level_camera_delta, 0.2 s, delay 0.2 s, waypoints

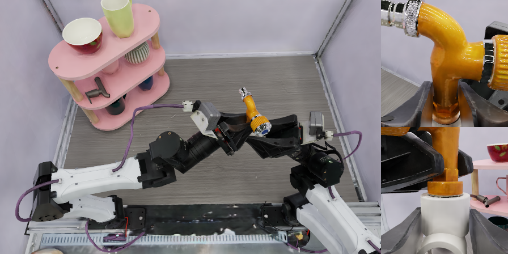R 132 569 299, -79 -58 21, 20 7 98, 37. L 122 521 303, 81 -32 49, 45 -20 -87, 20. Camera 955, -3 88 48, 100 3 0

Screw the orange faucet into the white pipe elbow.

R500499497502500500463 L502496491504544497480
